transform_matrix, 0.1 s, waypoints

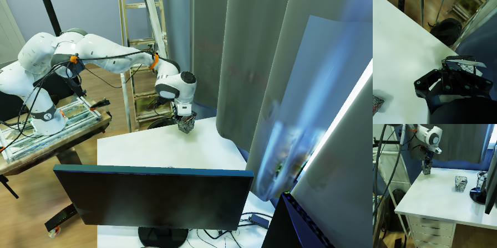R 473 519 131, -31 9 -95, -13 98 14, 5. Camera 1191 -101 938, -54 51 -66, 69 73 0
matrix: -0.941 -0.131 -0.311 0.473 -0.168 0.981 0.094 0.519 0.293 0.141 -0.946 0.131; gripper: 0.005

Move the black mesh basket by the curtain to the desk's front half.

matrix: -0.936 -0.134 -0.325 0.472 -0.171 0.982 0.087 0.519 0.307 0.137 -0.942 0.129; gripper: 0.000
